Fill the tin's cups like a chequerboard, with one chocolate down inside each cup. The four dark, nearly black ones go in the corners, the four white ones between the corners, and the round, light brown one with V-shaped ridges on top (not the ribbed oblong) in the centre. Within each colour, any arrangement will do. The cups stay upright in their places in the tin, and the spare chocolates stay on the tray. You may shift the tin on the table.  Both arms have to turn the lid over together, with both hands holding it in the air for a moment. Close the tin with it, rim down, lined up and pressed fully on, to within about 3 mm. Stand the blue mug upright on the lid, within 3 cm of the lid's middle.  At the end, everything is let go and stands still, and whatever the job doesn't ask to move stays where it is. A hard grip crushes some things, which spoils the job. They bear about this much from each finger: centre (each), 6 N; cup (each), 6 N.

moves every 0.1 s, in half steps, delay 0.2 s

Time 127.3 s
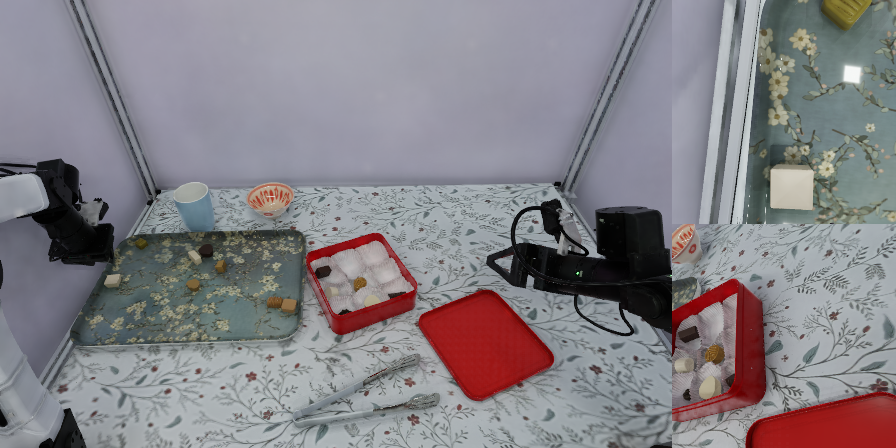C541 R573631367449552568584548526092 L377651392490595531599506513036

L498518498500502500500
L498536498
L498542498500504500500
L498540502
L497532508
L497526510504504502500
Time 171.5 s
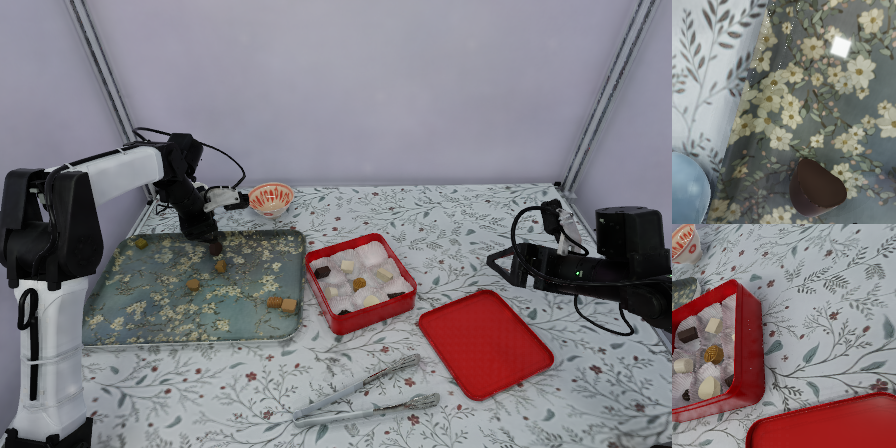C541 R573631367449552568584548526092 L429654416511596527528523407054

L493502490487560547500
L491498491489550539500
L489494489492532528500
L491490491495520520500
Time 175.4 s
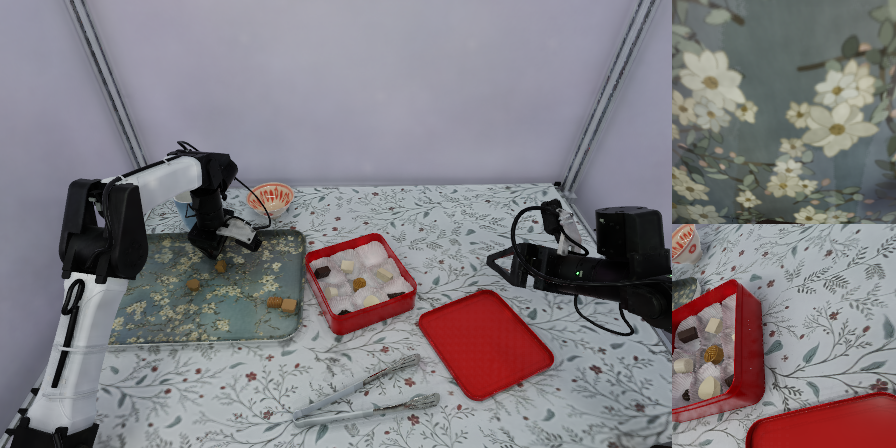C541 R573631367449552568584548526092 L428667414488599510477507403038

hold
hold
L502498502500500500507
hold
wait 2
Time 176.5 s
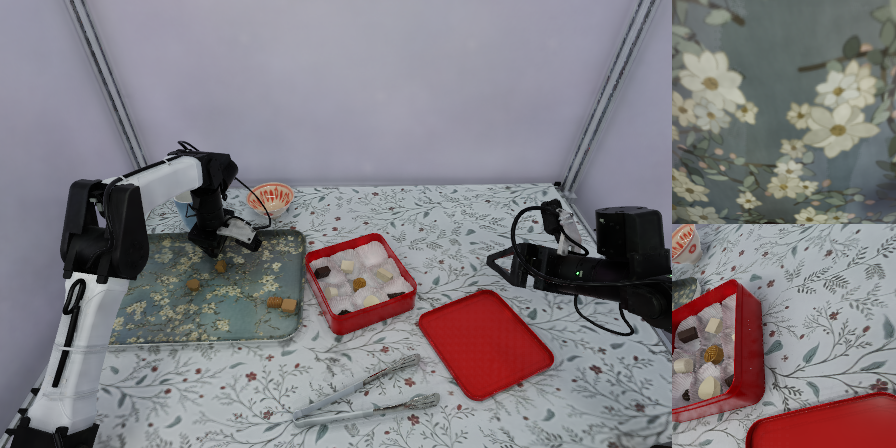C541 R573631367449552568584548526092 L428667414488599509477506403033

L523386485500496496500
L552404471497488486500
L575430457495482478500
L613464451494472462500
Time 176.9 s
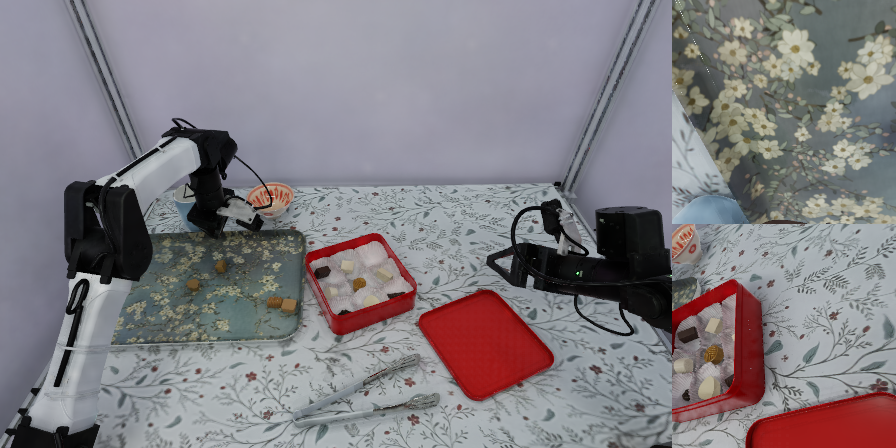C541 R573631367449552568584548526092 L431653418490598516478514403033

L641480453499466450500
L657476460506460442500
L666454477516454435500
L671430497529452430500
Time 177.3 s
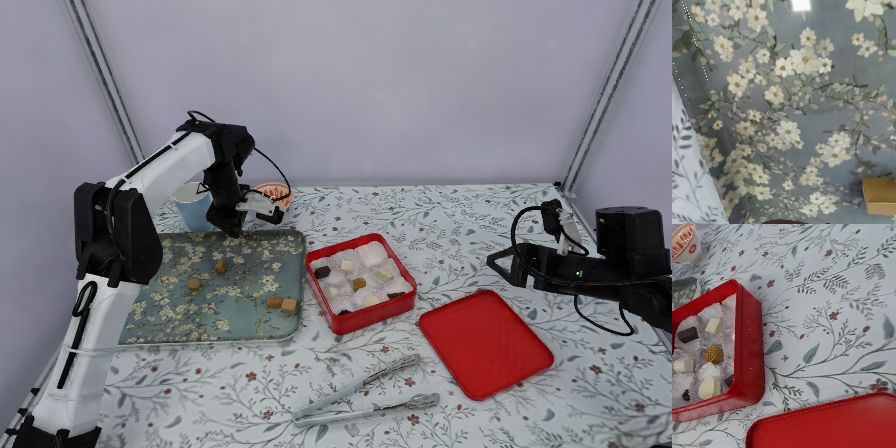C541 R573631367449552568584548526092 L446652411500599512489512401033

L674422505531450426500
L674424507531450426500
L676428509529450426500
L676428509529450424500
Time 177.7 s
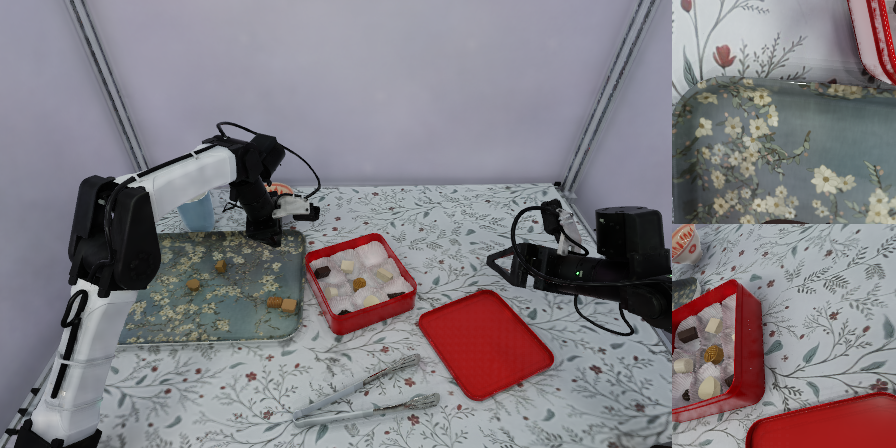C541 R573631367449552568584548526092 L470652407520596520513518402033

L674424509529452424500
L670416511529452422500
L664416513529452424500
L635428519526456436500
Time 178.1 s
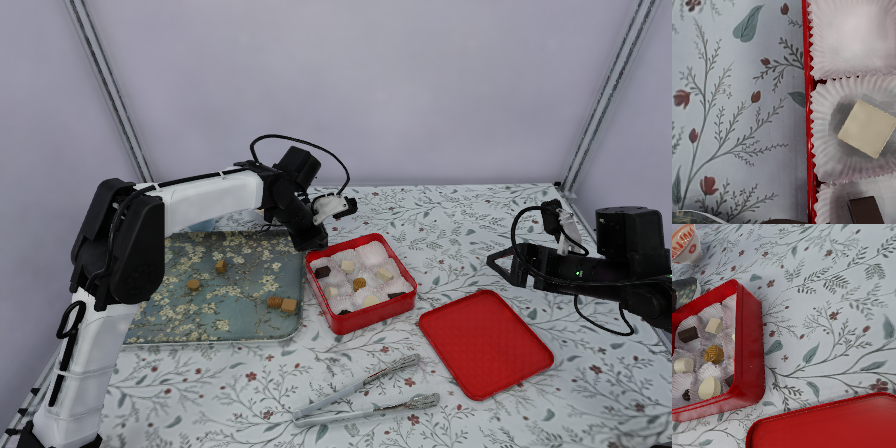C541 R573631367449552568584548526092 L494652404538586534537520409033

L609444523521462447500
L564480530512470465500
L534520530505478480500
L514534531501484490500
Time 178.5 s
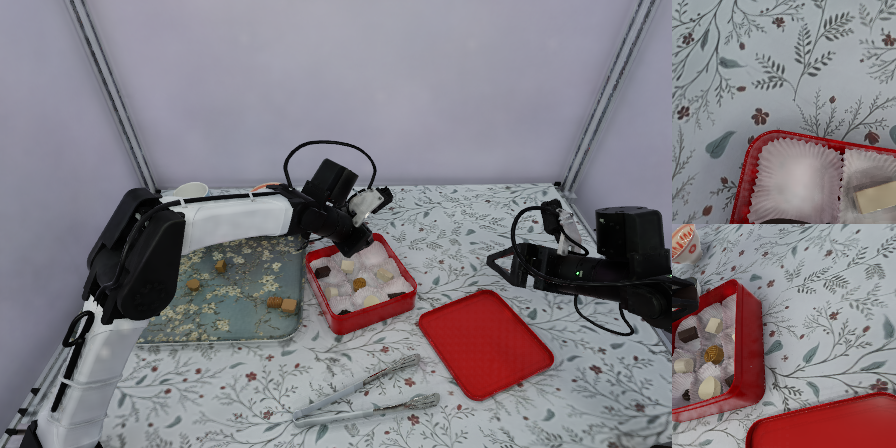C541 R573631367449552568584548526092 L516647401552571548555515418033

L514524531502490494500
L520504529505494492500
L522494527507494492500
L517484521507496492500
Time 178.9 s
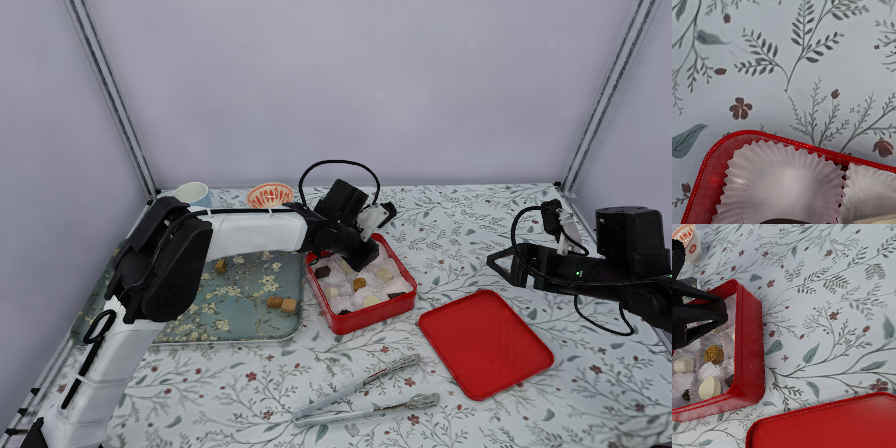C541 R573631367449552568584548526092 L518659403549573548560512421033

L509480517507496492500
L505474514507496492500
L505470514507496492500
L505470514507496492500
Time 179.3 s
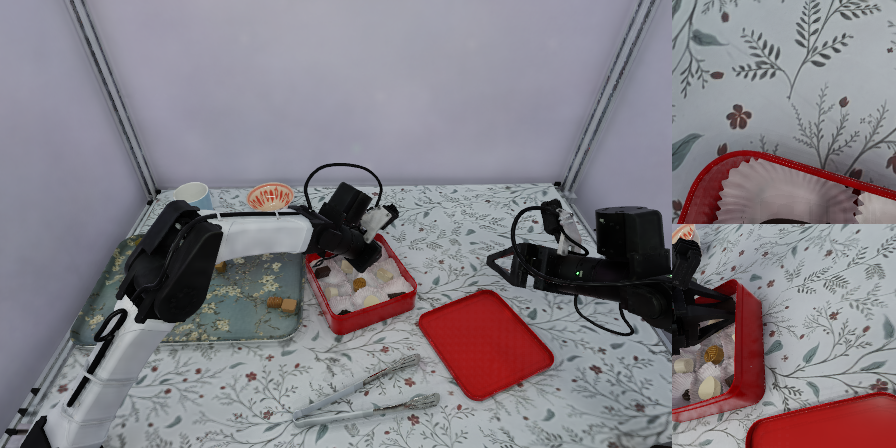C541 R573631367449552568584548526092 L519661404548573548560512421033

L505470514507496492500
L505470514507496492500
L507470510507498492500
L507472510507500492500
L508476507506500494500
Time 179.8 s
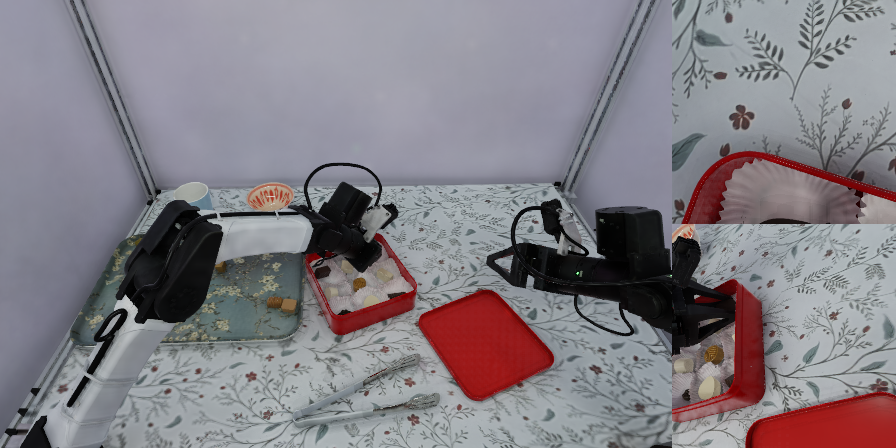C541 R573631367449552568584548526092 L519661405548573549561512422033

L506480504
L504482500
L500486502
L500488500
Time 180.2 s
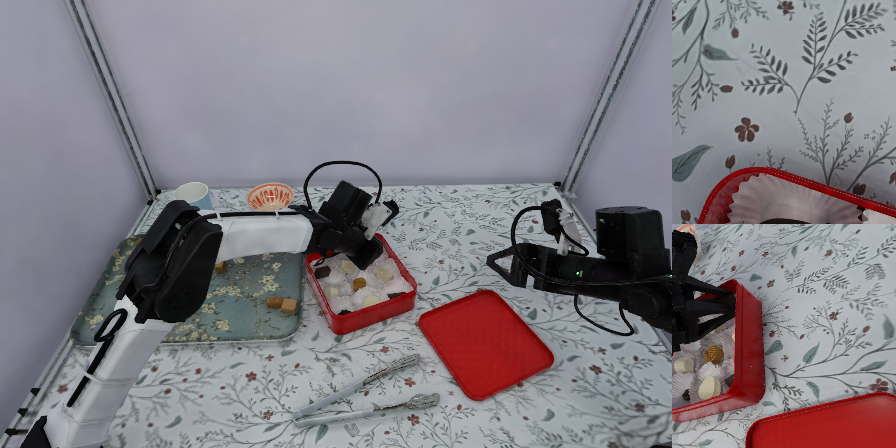C541 R573631367449552568584548526092 L520659406549571551562512422033

L500488500
L500488498
L500488500
L500490500
L498492500
hold
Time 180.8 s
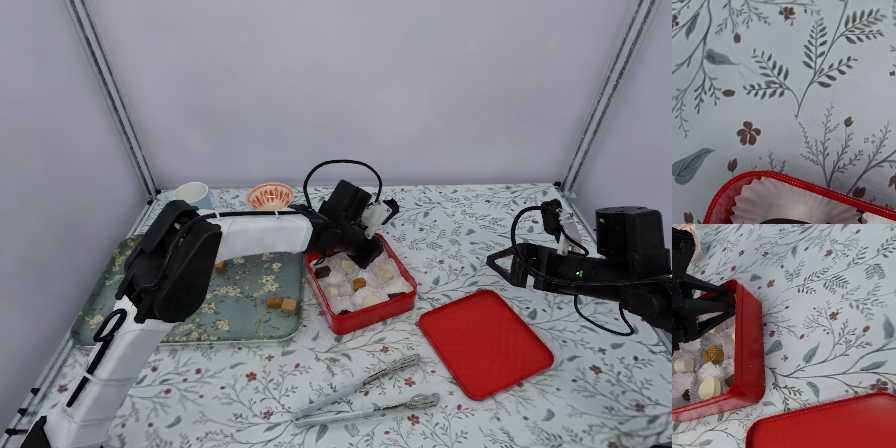C541 R573631367449552568584548526092 L521658406550570551562512423033

hold
L498504498
L498506498
L498506498
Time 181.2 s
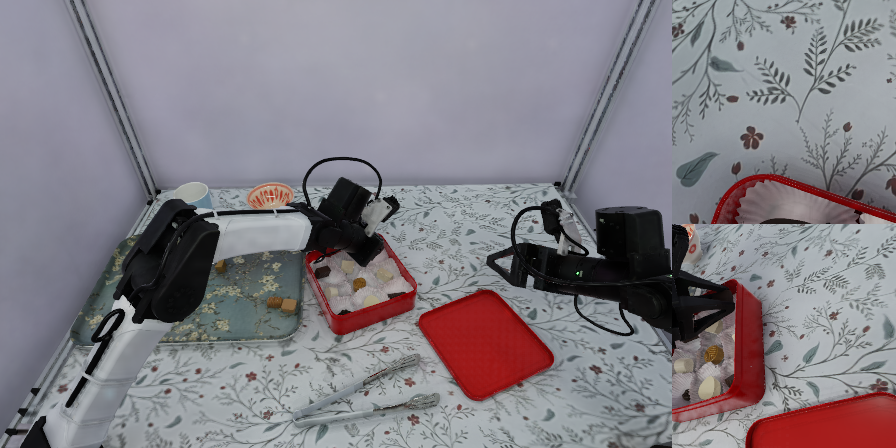C541 R573631367449552568584548526092 L521657406550569552562513423033

L498506498
R501506490501484490495 L498514496498500502500
R499512478501470478495 L496522496496500504500
R500520466500454468491 L496528494496500504500
R499520460500444462494 L496536494494500506500
R497520454501436458490 L495544492494500506500
R495524448499432456494 L495550492492500507500
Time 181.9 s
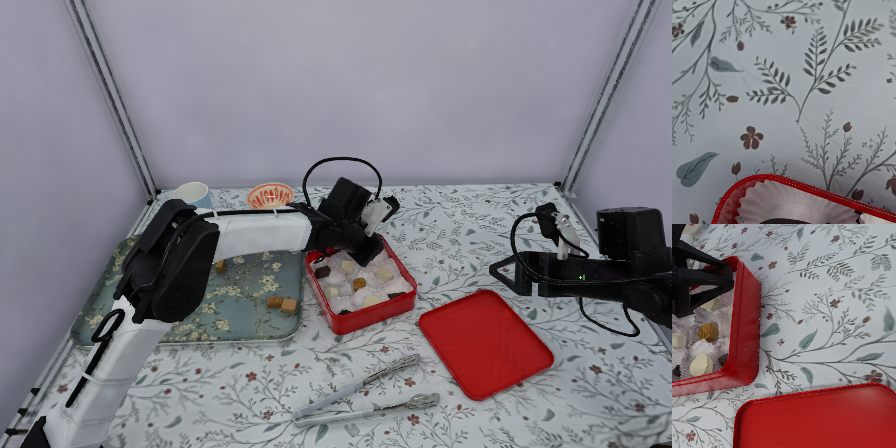C541 R574633364447557563584540536084 L521657406550569552562513423033

R496528444497430456490 L493550492492500507500
R496530440497432458494 L492550493492500507500
R498532438497432458490 L492550493493500508514
R500530436495432458494 L495550492492500507506
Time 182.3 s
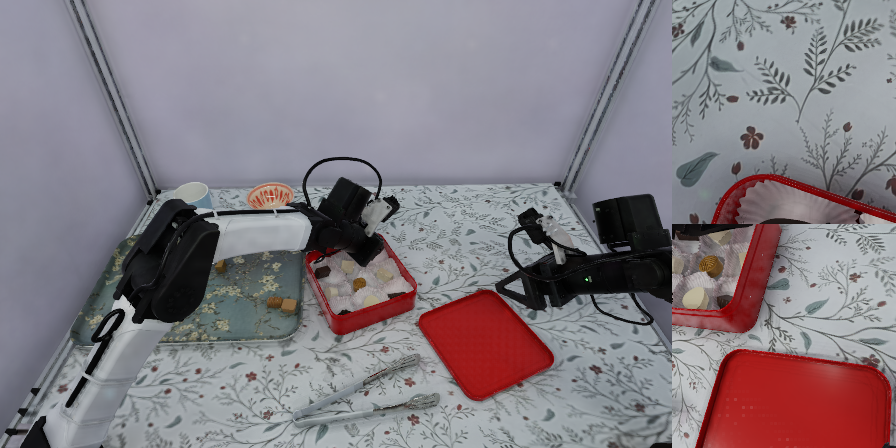C541 R574636360444568547577522560073 L521657406550569552562513423033

R500526438495432458490 L495550492492500507500
R502526438495432456494 L492550493492500507495
R502530436495432454491 L494520496496500504500
R506530434495432454494 L498492498500500500500
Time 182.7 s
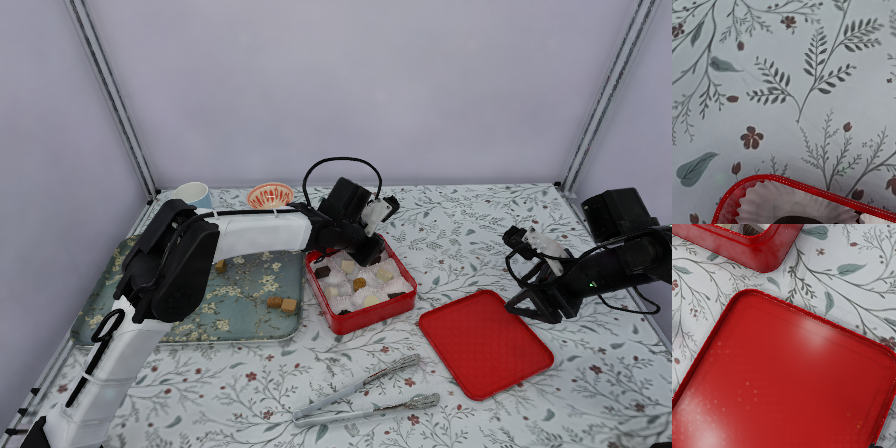C541 R574639354447579531559508580061 L521657406550569552562513423040

R510530437495434454490 L502448498506500494500
R512528439495434452493 L504412500511500489500
R514526441495434452490 L489388483511500487500
R514526441495434452494 L474364468511498485500
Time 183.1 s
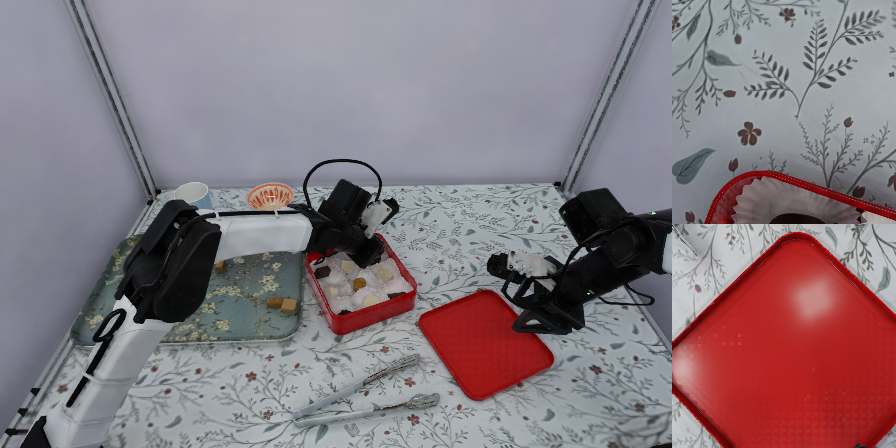C541 R574643347457589516532498595050 L520658406550570551562512423039

R518526441495436452491 L448366437505498486500
R520524443495438452494 L433378418501496488500
R522526445495440452491 L420402403495496492500
R521526449497442452494 L418416397492494493500
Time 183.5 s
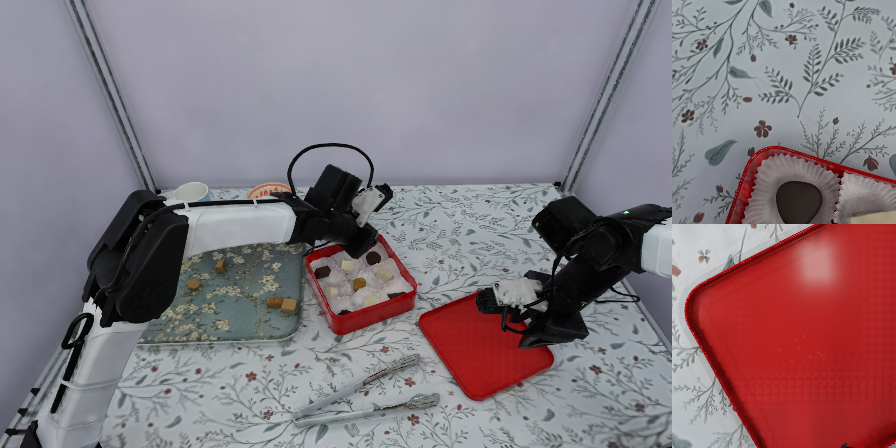C541 R573646342471595507504494600041 L517646402552567553563512423039

R523538455497448456493 L417426392488494493500
R525550458495456460500 L415434386486496495500
R526560466492472469500 L415440388484496497500
R526564472491484477500 L415446388484496499500
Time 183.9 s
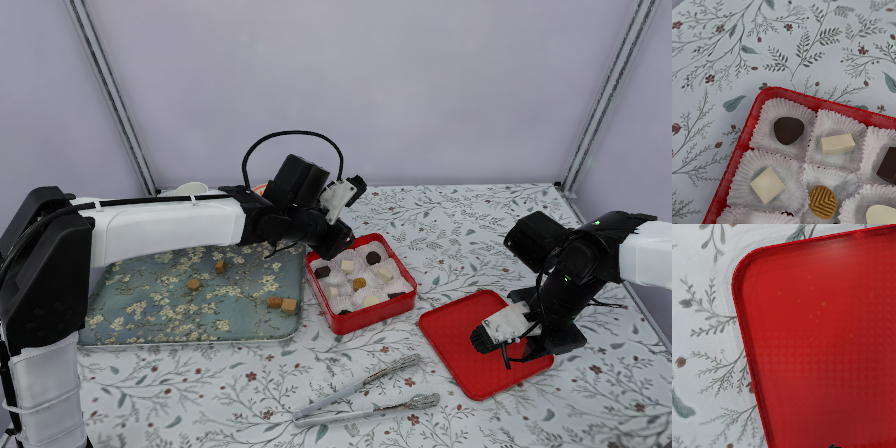C541 R573650336489599503471494596030 L502631386552567553565508425039

R519544483495492486500 L424460399484496501500
R513526489497494492500 L432474407484498501500
R511512489496494494500 L445488426484498503500
R511510485496496494500 L454500439484498505500
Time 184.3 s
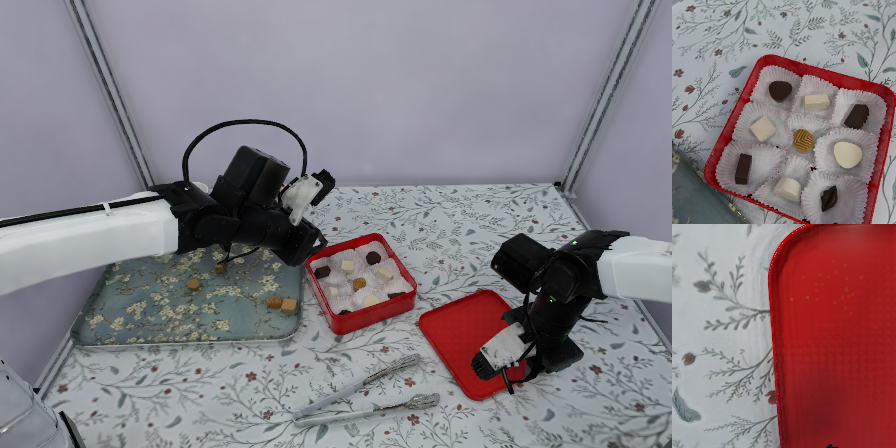C541 R575657333498600501464499593029 L490619371553567552567504426039

R513510481495496492500 L471510456488500505500
R513510479493496492500 L482516467490500503500
R513508481494496494500 L490518475492502503500
R511504485494498494500 L493516482492502501500
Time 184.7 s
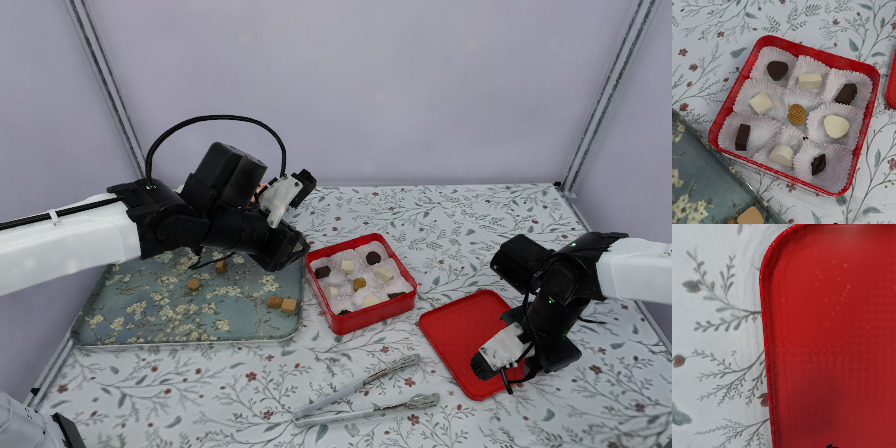C541 R575658334498600502463498593029 L485615365552569551569502427039

R509504489494500496500 L495510484
R504500494 L497508486
R502500496 L497508486
L499504490
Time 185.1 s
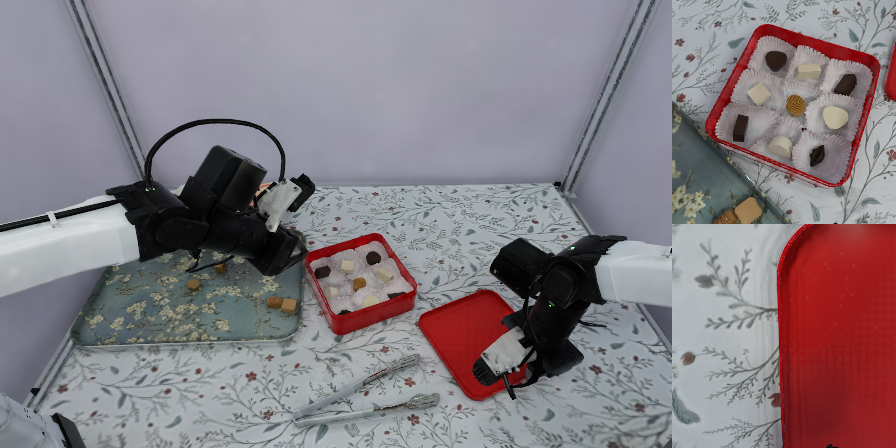C541 R576659333500600501462499592029 L484617364551570550569502427039

L501500492
L502500496
hold
R498498502
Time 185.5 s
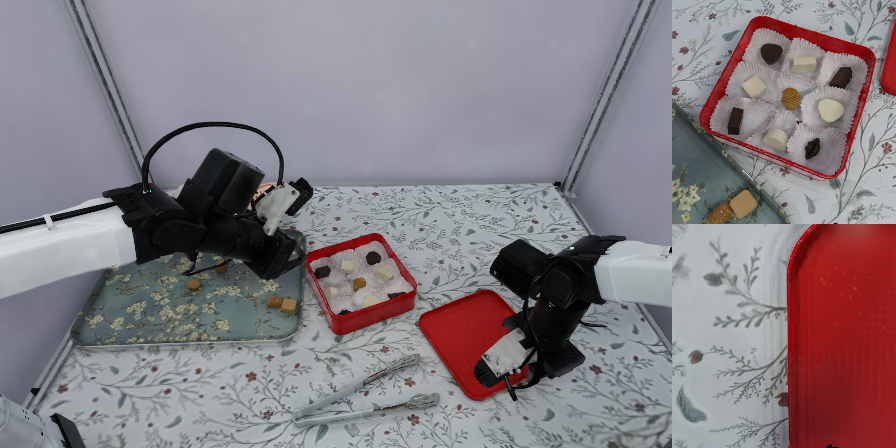C541 R576659332501600499462501592029 L483618362551571548568500427039

R498498502
R498498502
R498498502
R498498502
R498498502
R498498502
R498498502
R498498502
R498498502
R498498502
R498498502
R498498502
hold
R498504502
R498510502
R498512502
R498518502
R498524500
R498526498
R500528496
R502532494
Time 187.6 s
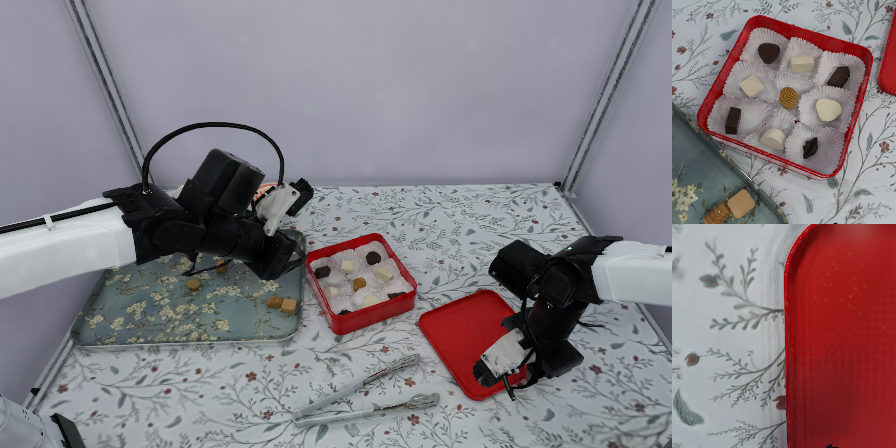C541 R576660332501600499462501592029 L483618362552571547568500427039

R503530492
R502532494
R500532494498502500500
R500530494
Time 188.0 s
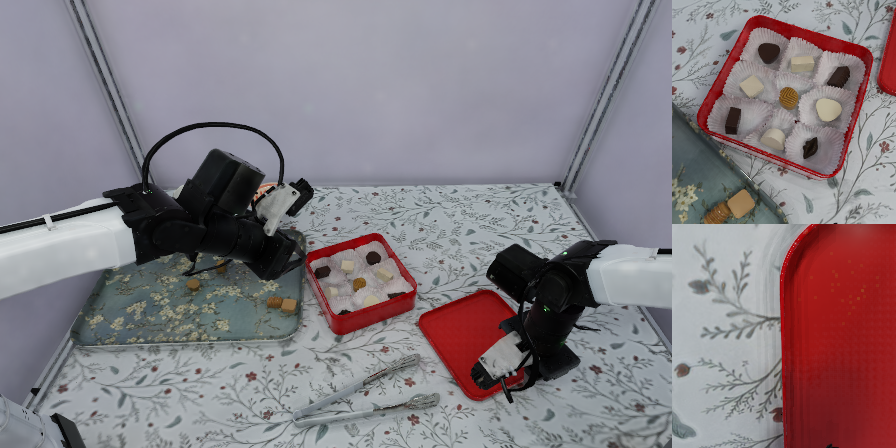C541 R576662333501600499462501592029 L483618362552571547568500427039

R503528492
R503526492
R503526492
R503528492
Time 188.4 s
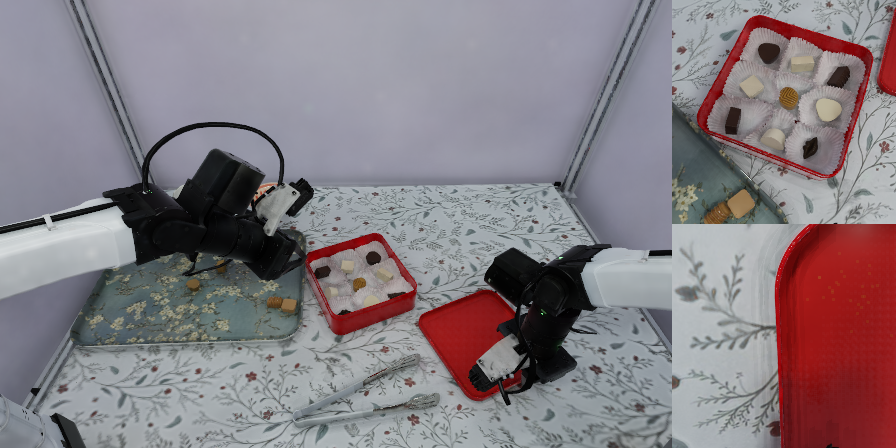C541 R576664333501600499462501593029 L483618362552571547568500427039

R503530492
R503530492
R503528492
R503528492
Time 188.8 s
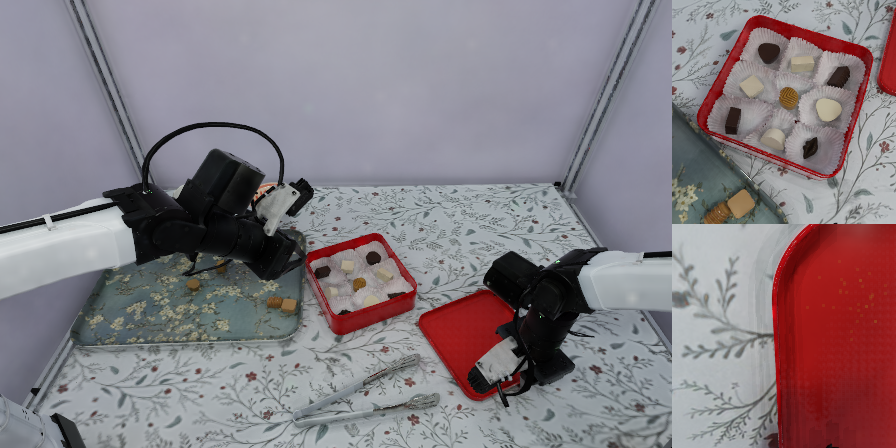C541 R576666333501600499462501593029 L483618362552571547568500427039

R503524490500502498472
R505520490500502498472
R505516490500502498486
R505516490
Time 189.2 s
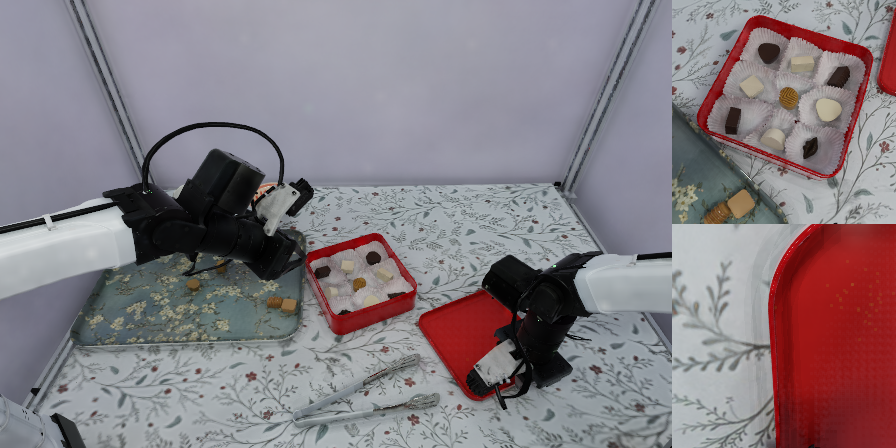C541 R575668333501600500462501593008 L483618362552571547568500427039

R505516490
R500500500500500500500
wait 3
R498470502502500500499 L500496502503496490500
R494438504504498502499 L498494504505494480500
R477398519515496509499 L498488504506492470500
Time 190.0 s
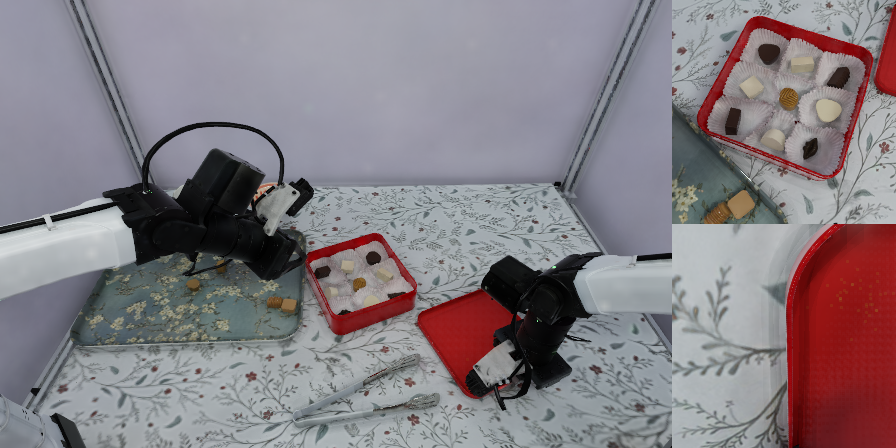C541 R575668333501600500463500593002 L484618362552571548568500427039

R462368532527492518499 L500472506509492460500
R449360539535488522499 L505458508511492455500
R445366541535486522499 L505456514511490453500
R431390552539484523499 L505456516509490452500
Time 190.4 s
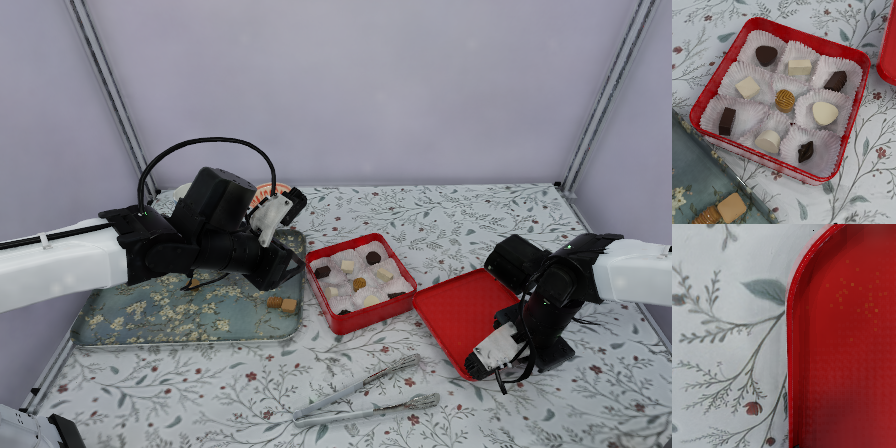C541 R572658335497600505461494592002 L483621361555567549569496428039

R414412565542484525499 L505456516509490452500
R399438580546484527499 L505456516509492450500
R381448601554484532499 L503456514511492451500
R368454618558484536499 L503454514511492451500
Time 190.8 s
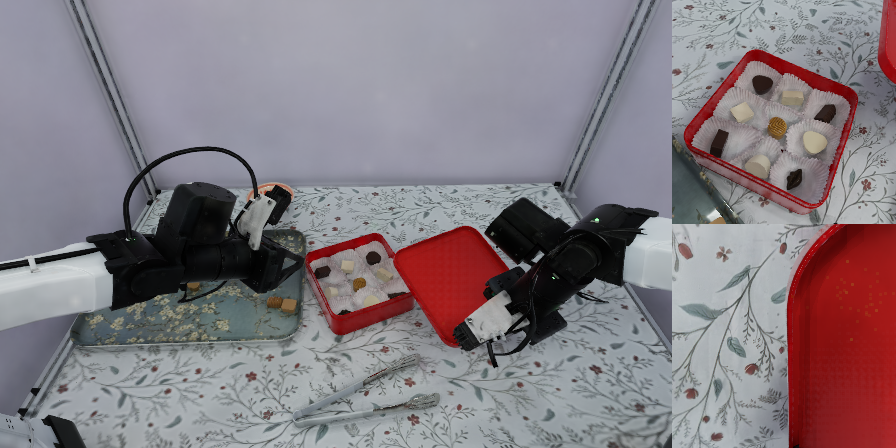C541 R561640342483596522456472586002 L483619361565553555571485431039

R362452625562484538499 L503450514511492451500
R355442629565484542499 L503446514513492451500
R353432631569484545499 L501446516513490451500
R353424629569484547499 L499448514513490451500
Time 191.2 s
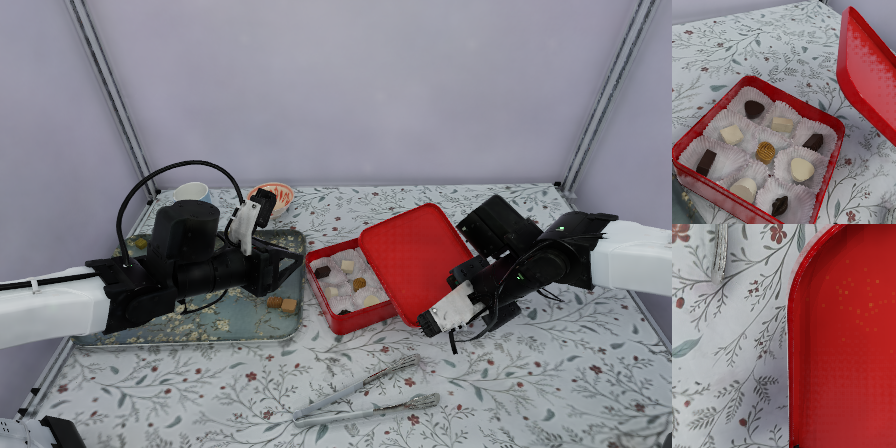C541 R546640352471588536454454576002 L482618362571539559570474433039

R356418627569484547499 L497448514513490451500
R368412616565486544499 L495448516513490453500
R383408603561488542499 L495452516513490455500
R402408584554490538499 L495458518511490461500
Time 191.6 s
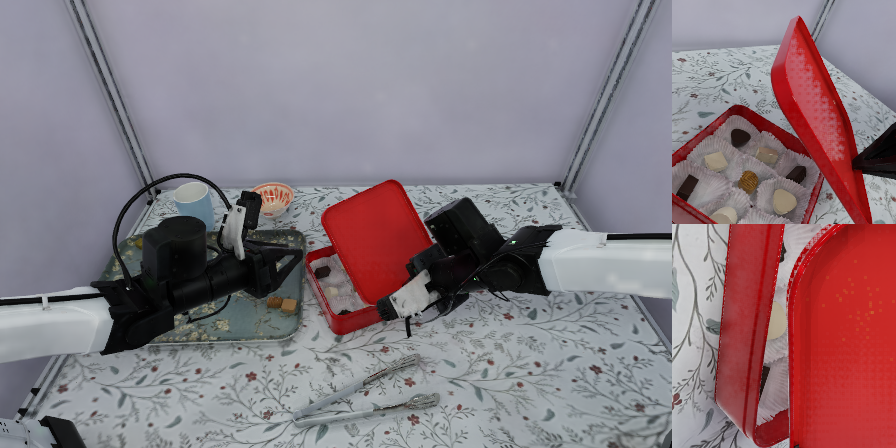C541 R531641364458576549456436562002 L483617362574525563567465435039

R419410573548492533499 L495468518508490466500
R440416554540494527499 L495472514506492474500
R457422539533496522499 L495478512503494482500
R468426528527498520499 L495484510503496490500
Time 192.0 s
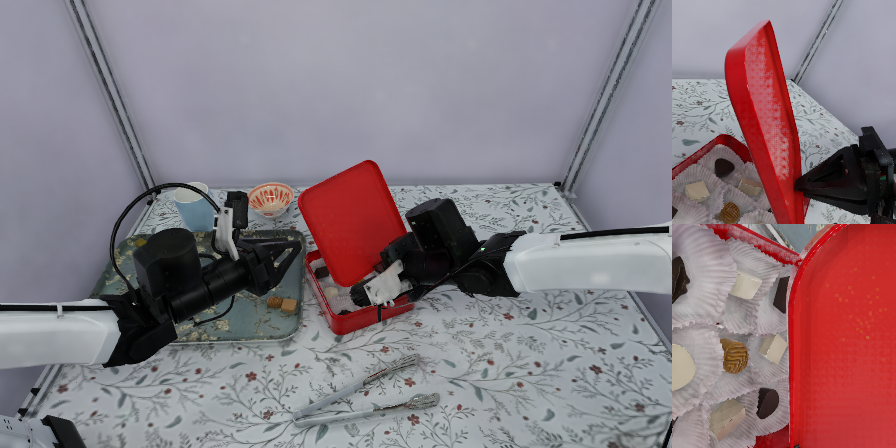C541 R517639375447561558461421547002 L482613363575508566562456435039

R474432524523498518499 L495492510500496494500
R477436523521498515499 L497498508
R478438523519498515499 L497500508
R481442521517500515499 L497502508
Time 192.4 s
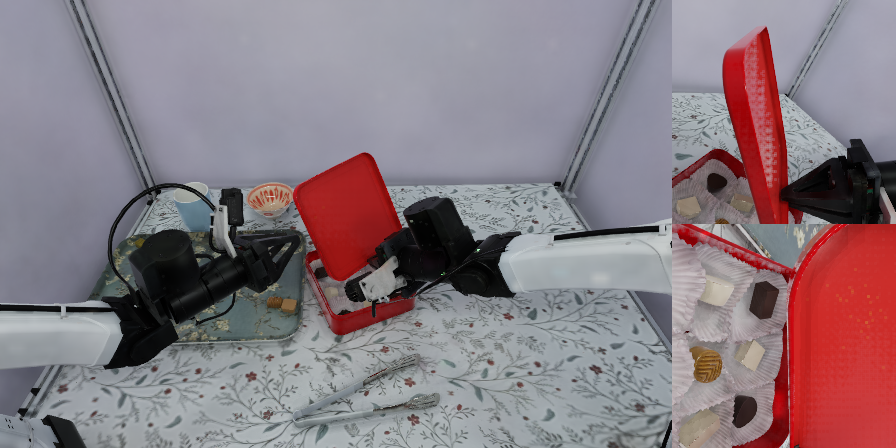C541 R515637377444557560462418543002 L482610363575503567560454434039

R485454517513500513499 L498502506
R491470509509500509499 L498500504
R496484504506500504499 L498498504
R500492502
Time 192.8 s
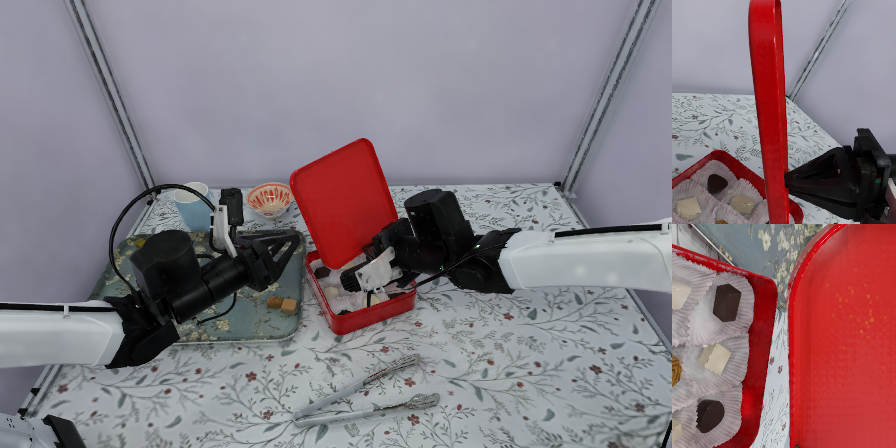C541 R513632379441550563466414537002 L482610364574502567560453435039

hold
hold
hold
hold
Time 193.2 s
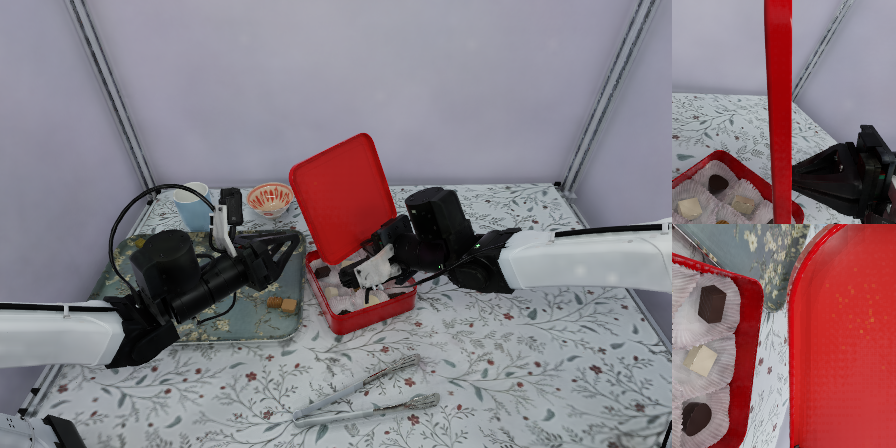C541 R512630380440548564468412535002 L482610364574502568560453436039

hold
L515498515
L528498532
L541492545500498500495
L545478551502498498495
L541466545504498496495
L536470538504498496500
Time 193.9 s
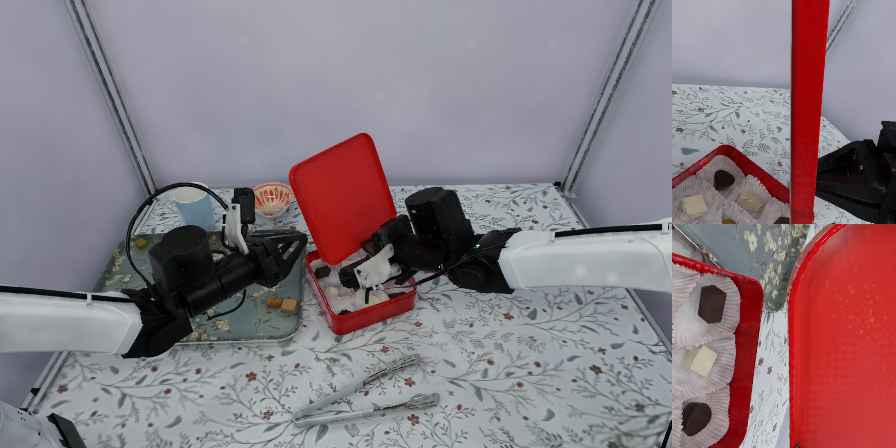C541 R512630380440548564468412535002 L486614369573506568562453438036

L523480523
L513486513
L506488504
L506484502
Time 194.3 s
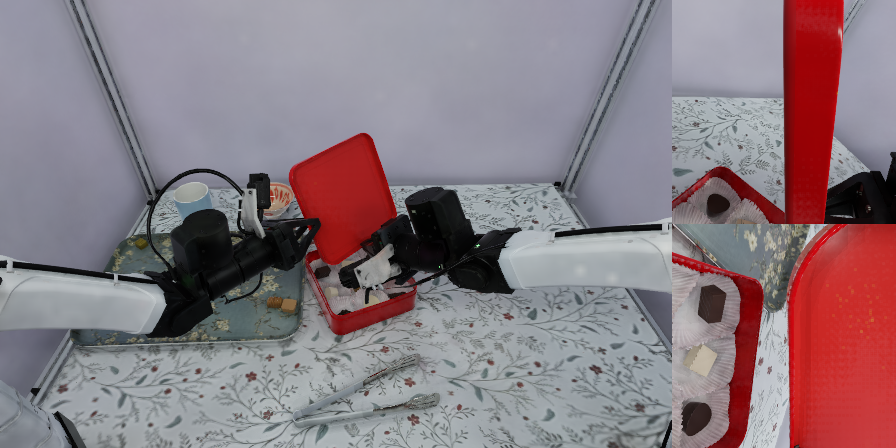C541 R512630380440548564468412535002 L490612374572505569562453438033

L506484502
L506484502
L506486500502500498467
L504492500500500498467
L504498498500500500484
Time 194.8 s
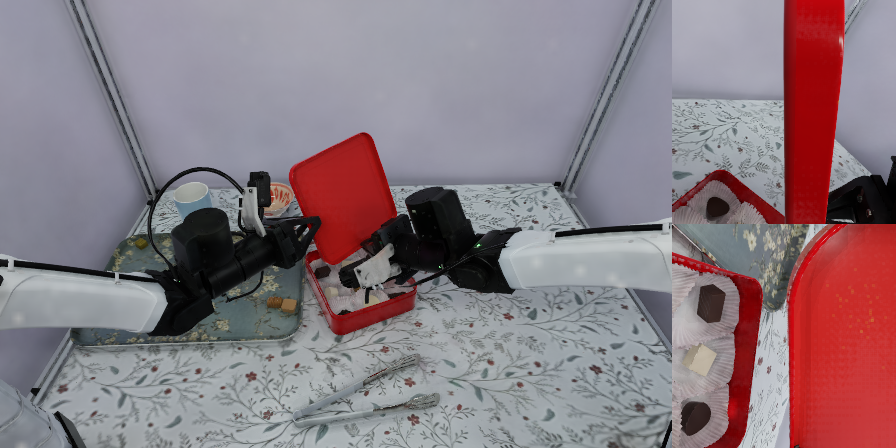C541 R512630380440548564468412535002 L491611375572504569562453438025

R500504498 L500500500500500500490
R500506498 L500500500500500500490
R500504498 L500500500500500500490
R500504498
R500504498
R500504498
R500504498
R500504498
R500504498
R500504498
R500504498
R500504498
R500504498
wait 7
R498502502504500504499 L500498500504500504490
R494502506507500508499 L500496500509500509490
R489500513517500515499 L500490500517500517490
R483496519525500522499 L500484500527500524490
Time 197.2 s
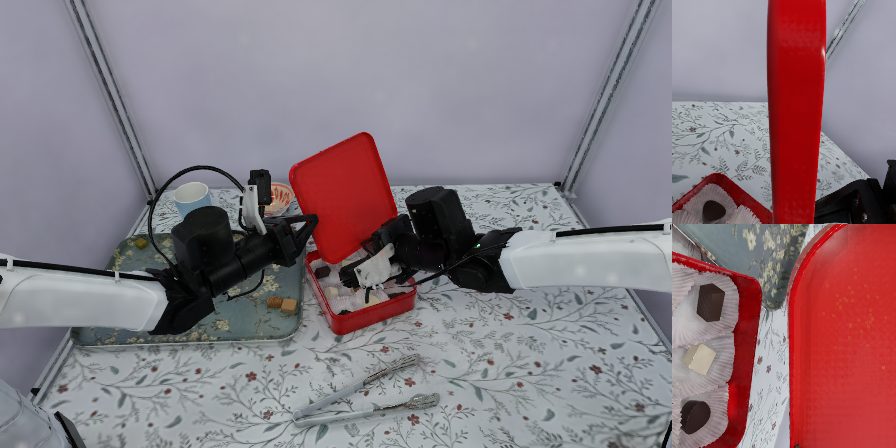C541 R512630380441548565468412535002 L491610375573503569562452437011

R474492526532500530499 L498480500534498530490
R468490532538500535499 L496478502538498535490
R466484536542498537499 L494474500542498537490
R464474536546498539499 L496468500546498539490
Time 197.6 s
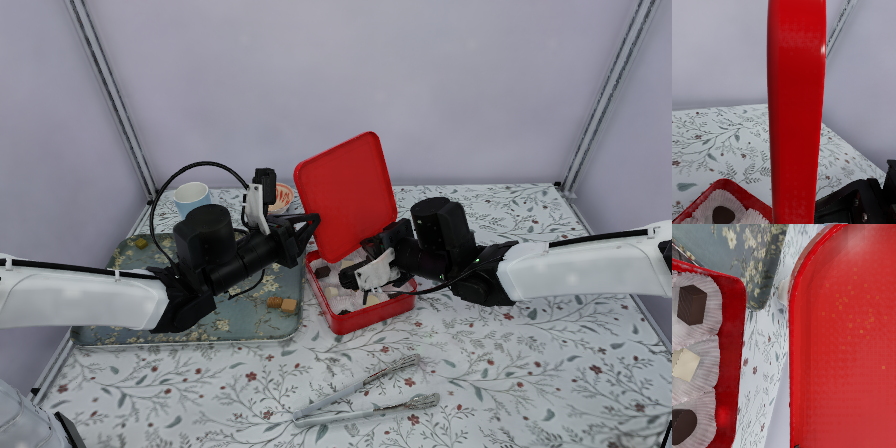C541 R512630381438537569476407528002 L492609375573504568565463433011

R466466532546498539499 L498462496546500537490
R470462530544498537499 L500462494544502535490
R477462523540498533499 L498464494538502531490
R481460519534500528499 L498464494534504526490
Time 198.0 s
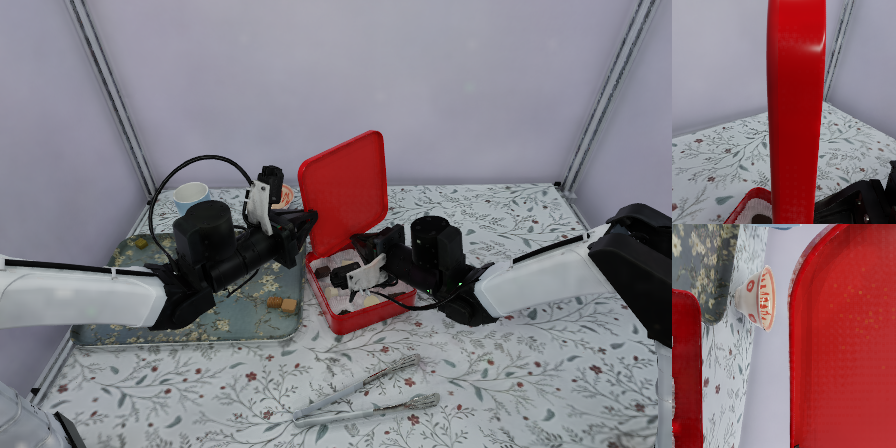C541 R507631386434516573490401513002 L491608376571505571570485431011

R485462513527500520499 L497468492527502518490
R489466509521498513499 L497472492521502511490
R492472505517498509521 L499476490516502507490
R492476505513498509521 L497480492514502507490
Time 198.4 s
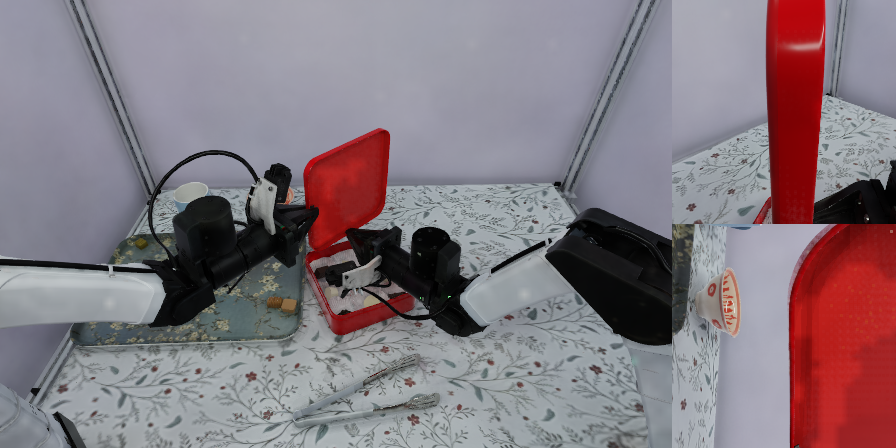C541 R505629388433502574500400503002 L491606376571505570570499429011

R492480505512498507517 L497482492512502505490
R492486505510498505500 L496480494510502501490
R492490505508498505500 L497478492508502499490
R496494504506500502500 L499482492504502498490
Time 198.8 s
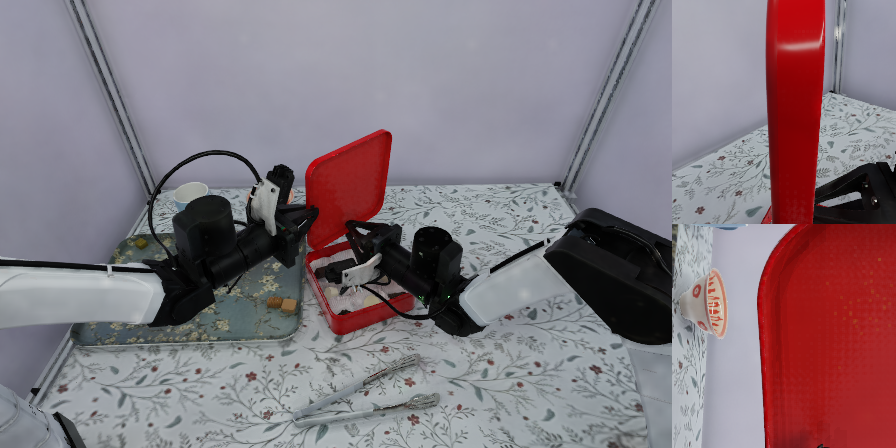C541 R505627389433498574503400499021 L491606376571505571570505429011

L498486494
L500494496
R519508481492500495500
R537512462484502493500 L502504500
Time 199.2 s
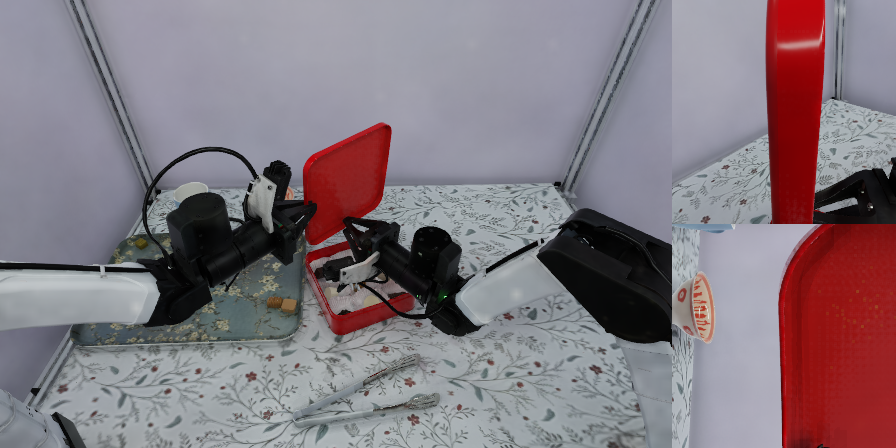C541 R504625389433494574505400496021 L491603375571502571570507429011

R558510444464506504500 L500506500
R569496432447510519500 L500506500
R570482434434516534500 L502504500
R572492439423522541500 L502504500
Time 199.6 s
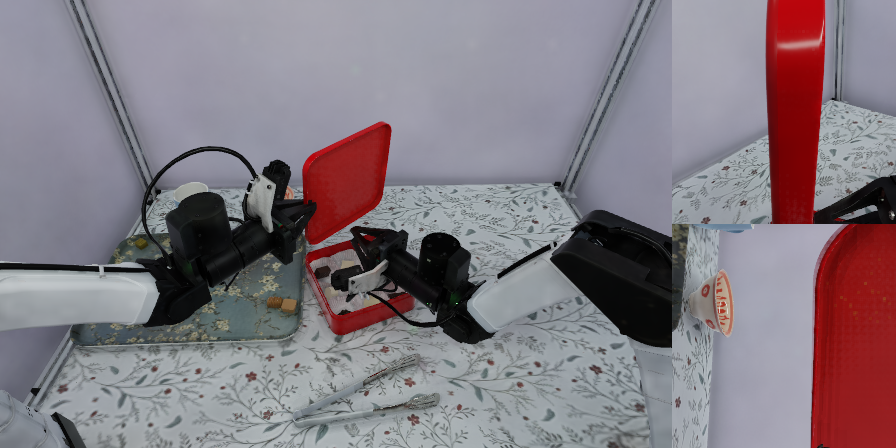C541 R509628384432500574503400503021 L491603375571502571570507429011

R576516445413526542494 L502504500
R580534447407528540494
R580544445405528540494 L502514502517508511490
R582546443405528540500 L504528504535514524490
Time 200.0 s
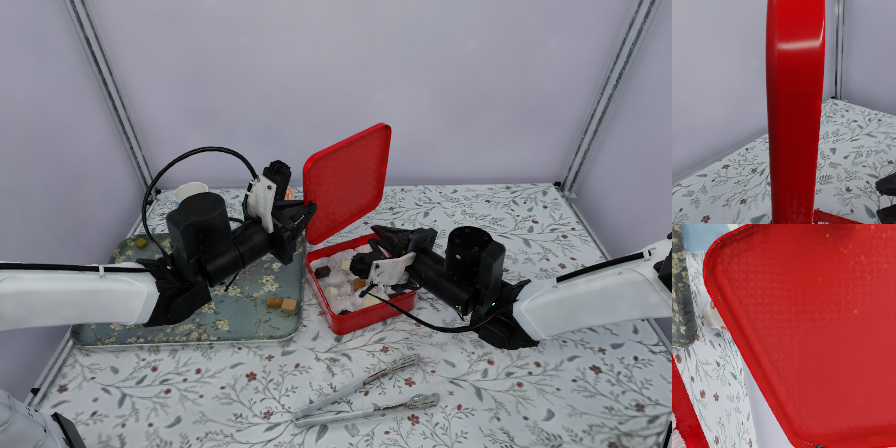C541 R517619375435507576525408530018 L491603375571503571570507429011

R582550439403528538500 L506542506552520537490
R582554437403528538500 L505558508563522548490
R584556435401526536495 L506564506569524553490
R586562433401526536495 L508554503575528553490
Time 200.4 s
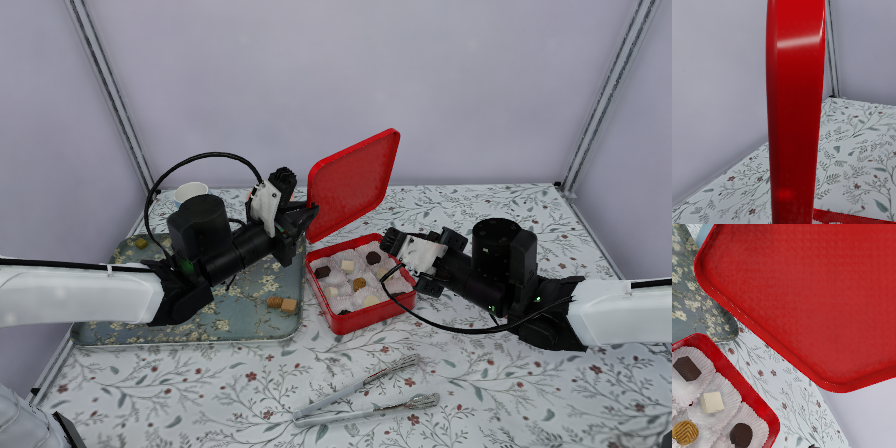C541 R525616367438521576548433557014 L491606376575501566564523427011

R582564435406524532500 L506548498579530553490
R578566439410522528500 L506548498581530553490
R566566446420518523500 L506552496581530555490
R555564451431516518500 L506556496579530555490
